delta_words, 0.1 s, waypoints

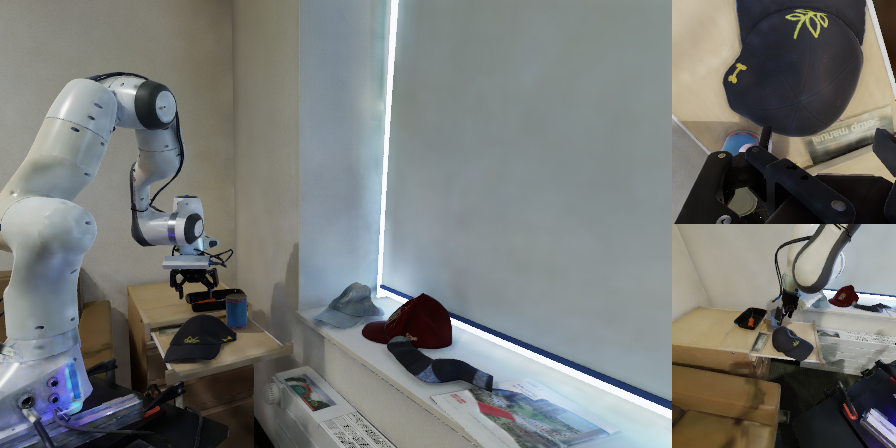R -455 408 1287, 0 99 17, -100 0 -5, 85. Camera 516, 0 11 99, 100 -2 0

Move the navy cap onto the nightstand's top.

R right 3 near 2 tipaway 0 open 1
